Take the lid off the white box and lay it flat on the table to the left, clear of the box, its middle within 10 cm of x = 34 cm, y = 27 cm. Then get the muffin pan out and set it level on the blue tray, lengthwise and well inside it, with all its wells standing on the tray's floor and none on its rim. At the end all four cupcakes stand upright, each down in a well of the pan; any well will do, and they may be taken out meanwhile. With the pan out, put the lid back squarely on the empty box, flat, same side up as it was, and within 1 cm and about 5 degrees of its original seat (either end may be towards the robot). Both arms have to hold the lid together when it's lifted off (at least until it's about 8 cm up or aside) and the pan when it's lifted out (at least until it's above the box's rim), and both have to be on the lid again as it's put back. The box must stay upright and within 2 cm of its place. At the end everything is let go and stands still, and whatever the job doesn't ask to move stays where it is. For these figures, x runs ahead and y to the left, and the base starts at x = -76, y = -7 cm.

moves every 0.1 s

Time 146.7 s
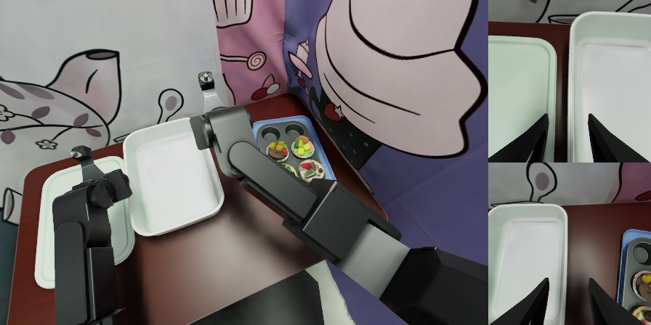C560 R479605335472577558593507537042e554598273 L415631313482576563593492536041e439607207

L459510483
L458511480497500503500
L460515476496500502500
L461515478497500502500
L458514477497499502500
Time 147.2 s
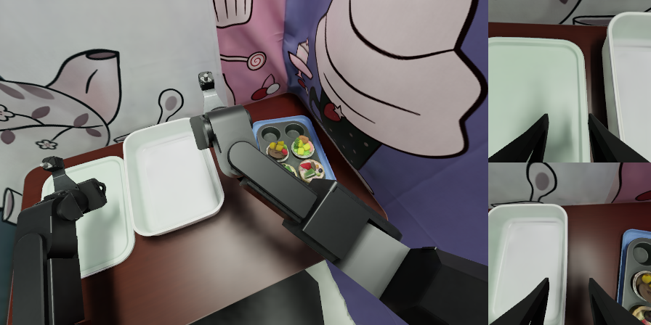C560 R479605335472577558593507537042e554598273 L400634309482575564593493535041e430604203

L459514477497499501500
L458514477496500502500
L458513477496500502500
L457512477497500502500
L457513476497499502500
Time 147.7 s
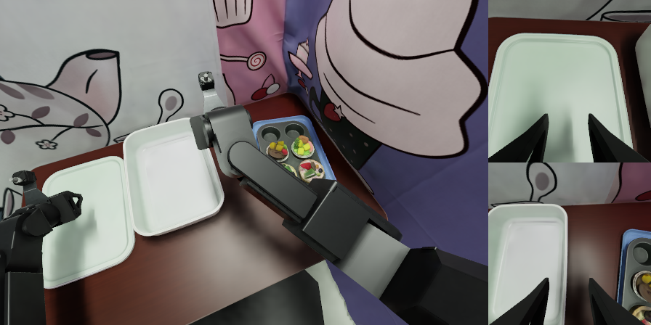C560 R479605335472577558593507537042e554598273 L382639303482575564593493535041e419599199

L457514476496499502500
L458513476496500501500
L458512476497500501500
L457511476497499502500
L458513475496499501500
